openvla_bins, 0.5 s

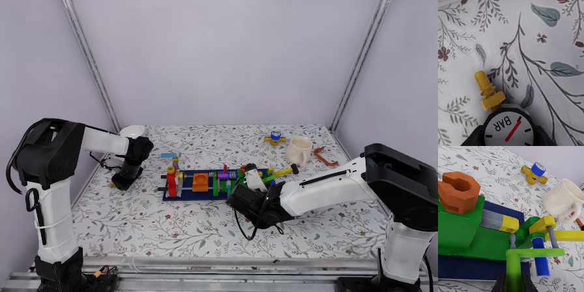R 150 142 713, 21 -23 95, 88 -37 -29, 12. L -379 150 835, -48 55 68, 35 -59 73, 43. Camera 660, -2 -77 -64

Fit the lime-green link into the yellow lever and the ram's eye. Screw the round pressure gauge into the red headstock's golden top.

127 128 129 128 128 128 0 128 128 128 128 128 128 1
